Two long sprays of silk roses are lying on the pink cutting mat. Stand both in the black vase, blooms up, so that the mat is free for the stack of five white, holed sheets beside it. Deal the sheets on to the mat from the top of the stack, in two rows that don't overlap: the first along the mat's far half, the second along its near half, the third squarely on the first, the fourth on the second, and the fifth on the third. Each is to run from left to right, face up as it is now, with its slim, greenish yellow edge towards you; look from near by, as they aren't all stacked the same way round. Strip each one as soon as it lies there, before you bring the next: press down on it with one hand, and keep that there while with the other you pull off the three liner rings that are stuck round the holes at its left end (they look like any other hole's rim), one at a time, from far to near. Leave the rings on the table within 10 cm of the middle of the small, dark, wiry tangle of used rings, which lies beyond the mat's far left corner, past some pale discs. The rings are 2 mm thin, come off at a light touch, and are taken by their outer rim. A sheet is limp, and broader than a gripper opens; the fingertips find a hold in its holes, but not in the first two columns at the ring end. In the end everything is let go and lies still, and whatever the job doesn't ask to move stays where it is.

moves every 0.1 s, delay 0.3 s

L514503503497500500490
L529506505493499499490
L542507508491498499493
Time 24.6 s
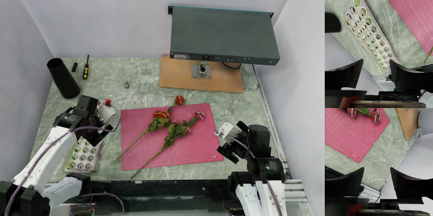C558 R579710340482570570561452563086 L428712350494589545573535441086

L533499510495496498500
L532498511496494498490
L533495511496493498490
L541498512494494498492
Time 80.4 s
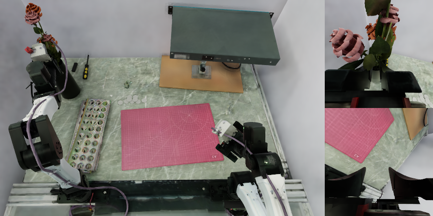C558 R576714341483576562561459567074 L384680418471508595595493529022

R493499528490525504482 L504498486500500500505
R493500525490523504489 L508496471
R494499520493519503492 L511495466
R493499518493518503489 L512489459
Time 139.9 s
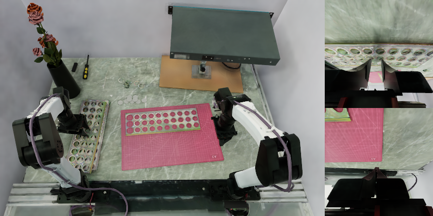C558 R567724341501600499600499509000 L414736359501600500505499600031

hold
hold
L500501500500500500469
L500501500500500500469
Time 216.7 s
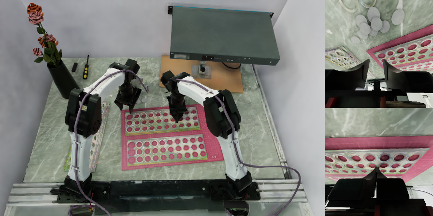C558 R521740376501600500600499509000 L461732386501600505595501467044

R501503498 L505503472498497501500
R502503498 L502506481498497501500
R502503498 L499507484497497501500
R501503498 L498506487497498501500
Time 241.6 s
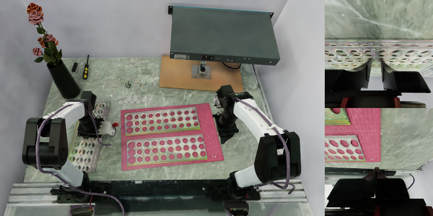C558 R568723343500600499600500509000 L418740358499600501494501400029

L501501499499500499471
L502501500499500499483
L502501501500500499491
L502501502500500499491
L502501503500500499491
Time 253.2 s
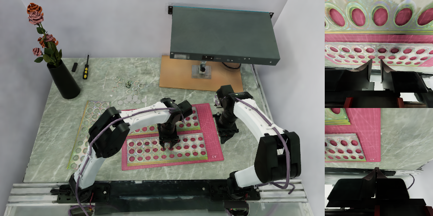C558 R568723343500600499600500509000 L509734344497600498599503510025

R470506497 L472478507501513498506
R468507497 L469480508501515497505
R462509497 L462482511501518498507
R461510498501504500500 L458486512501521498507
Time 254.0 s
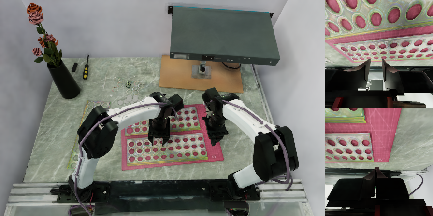C558 R557726341501600497599499511000 L497729346496600497600503494037

R461507502503503501500 L466494508502515497500
R463506501503504501500 L470497507502513497500
R463506501503503501500 L471500505501511498500
R472504501503503502500 L480498505502508498500
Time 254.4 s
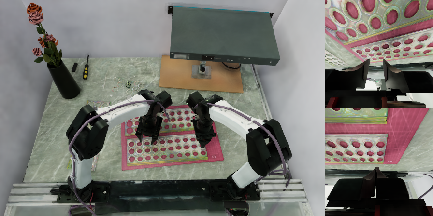C558 R546729340502600497599498511000 L486728347497600497597503478043

R478504502502503501500 L484499505502506498500
R481502502502503501500 L486500503503504497500
R479503501 L484501503502503498500
R480503500 L485500503502502498500
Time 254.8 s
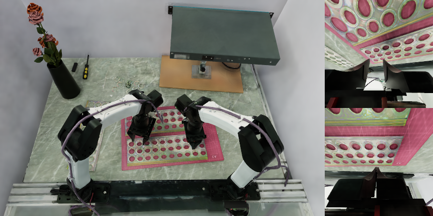C558 R537730339502600498600498509000 L478729348496600496595502469043

R483502500 L488499505503502498500
R486501501 L491498504503502498500
R486501500 L491498503502502498500
R486502500 L490498504502501498500
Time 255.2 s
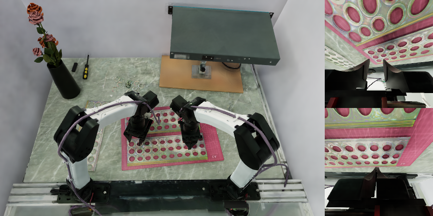C558 R533731339502600498600498509000 L475731347496600496595502468043

R485502500 L489499504502501498500
R488502500 L491498503502501498500
R490501501 L494497503502501498500
R493500500 L497495503502501498500
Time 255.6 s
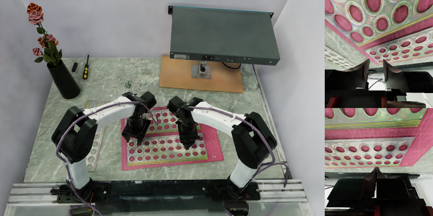C558 R531732339502600498600498508000 L472732347497600496595502468043

R494500500 L497495503502501498500
R494500500 L497495503
R494500500 L497495503
R495500501 L498496502
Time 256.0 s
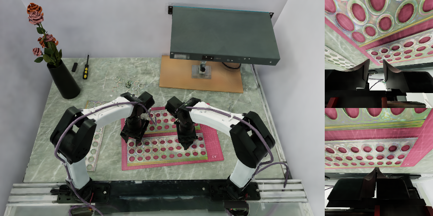C558 R530732339502600498600498508000 L471732347497600496595502468043

R496500501 L499498501
R498500502
hold
hold
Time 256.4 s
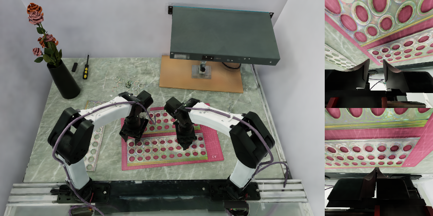C558 R528732339502600499600498508000 L471731348498600498595501467043

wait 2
R500508501 L499507501
R499514502 L498512502
R499515502 L498513503
R501517500 L499514503
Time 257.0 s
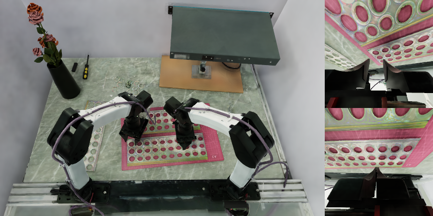C558 R528732339501600499600499508000 L471731348499600498594501467043

R504516497 L500514503
R505516496 L500515502
R507516494 L500515501
R506516494 L500516501
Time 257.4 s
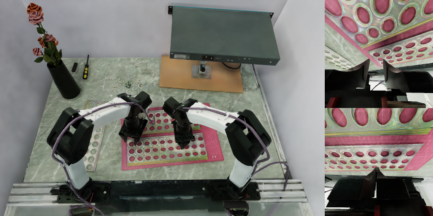C558 R526735341500600501600500508000 L470733349499600499595500467043

R507514494 L500515501
R507511494 L500515500
R507509494 L500515500
R507507494 L500513500
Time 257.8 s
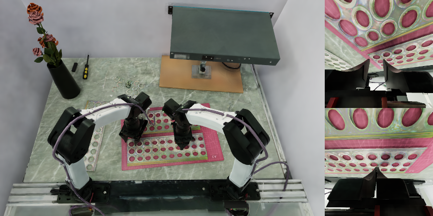C558 R526738341500600501600500508000 L470736349500600500594500467043

R507507493 L500511499
R508507493498500498500 L500509499
R508507493498500498500 L499508499
R507505493 L499508498
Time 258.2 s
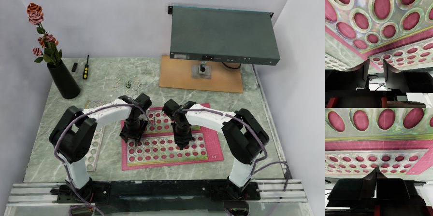C558 R526739341499600501600501508000 L470737349500600500594500467043

R506504495 L499508498
R506504495 L499507498
R505504495 L499505498
R506504495 L499505499
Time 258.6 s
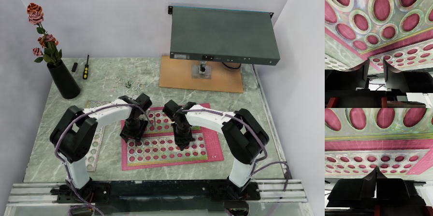C558 R526740341500600501600500508000 L470738350500600500594500467043

R506503495 L499504499499499501477
R506503495 L499504499499499501477
R505504495 L499505499499499502483
R505503495 L499505499499499501490
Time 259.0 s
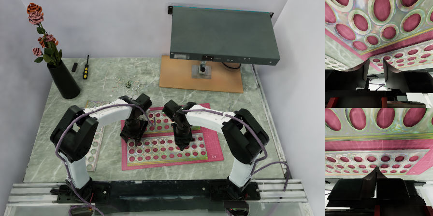C558 R526740341500600501600500508000 L471738349500600499594500467037

R505503495 L499504499499499501490
R505503495 L499504499499499501490
R505503495 L499497499
R505504495 L499489499
R505503495 L499482499
R505503495 L500475500
R505503495 L500469505
R505503495 L499467509501499500490
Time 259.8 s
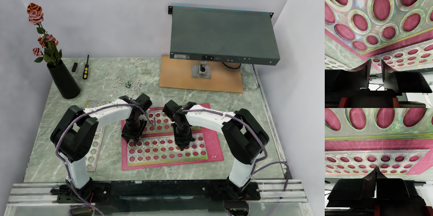C558 R526740341500600501600500508000 L470738349500600499594500467031

R505503495 L495469523505498499490
R505503495 L492474537508498498490
R505503495 L492479534508499499490
R505503495 L493484538508499499490
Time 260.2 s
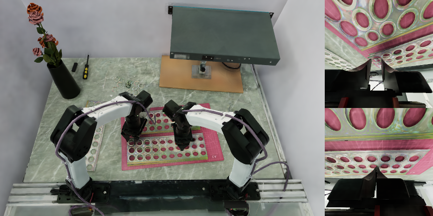C558 R526740341500600501600500508000 L470733350499600498595500468031

R505503495 L493489540508500499490
R505503495 L492490546509500499490
R505503495 L490489551510499498490
R505504495 L492487554512499498490
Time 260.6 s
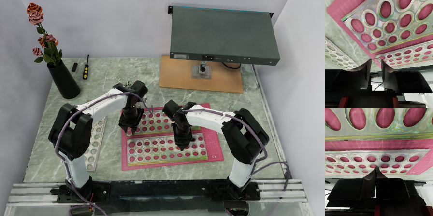C558 R526740341500600501600500508000 L468729361501600504596500471031

R505504495 L494487555513500497490
R505503495 L494487556513500497490
R505503495 L494487556513500497490
R505503495 L494487556513499497490
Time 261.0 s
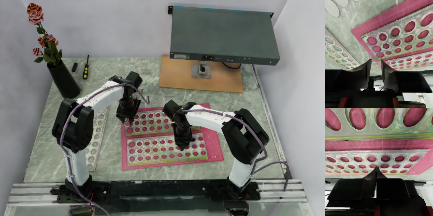C558 R526740341500600501600500508000 L464729374502599510597500474031

R505503495 L494487557514499497490
R505503495 L494486557514499497490
R505503495 L494485557514499497490
R505503495 L494484558514499497490
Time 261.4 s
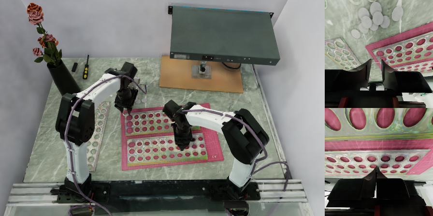C558 R526740341500600501600500508000 L461729387504598517597500476031

R505504495 L494484558514499497490
R505503495 L495484556514499497490
R505503495 L494486556513499497490
R505504495 L494488556513499497490
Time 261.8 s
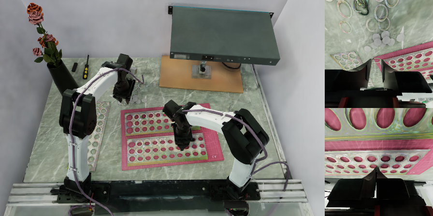C558 R526740341500600501600500508000 L457728403505596527598501478031

R505503495 L497488545511500497490
R505503495 L498494535509500498490
R505504495 L500498528508501498490
R505503495 L502501527508501498490
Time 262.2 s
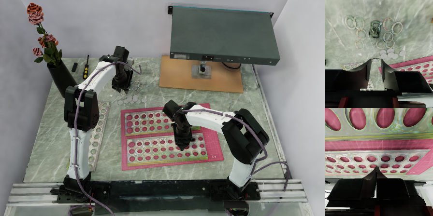C558 R526740341500600501600500508000 L454729417506594534598501481031

R505503495 L502503527508501498490
R505503495 L502500524507501498490
R505503495 L503494523508501497490
R505503495 L504487520508501497490
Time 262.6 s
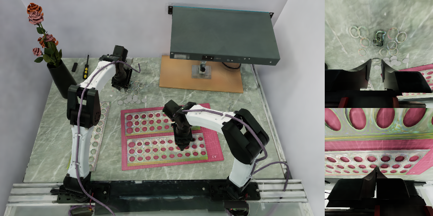C558 R526740341500600501600500508000 L453734421505594535598502481031

R505503495 L505483518508501497490
R505504495 L505483517507501497515
R505503495 L505483516507501497515
R505503495 L505484515507501497513
